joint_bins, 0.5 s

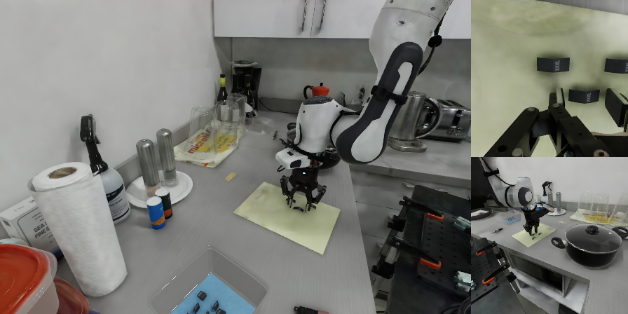R joints -10 30 14 -139 -33 166 -69, 460 77 17, 0 0 -100, -97 -23 0, 48. Camera 259 645 495, 56 -69 -47, -77 -63 1

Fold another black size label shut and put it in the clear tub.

128 129 127 129 128 128 128 128
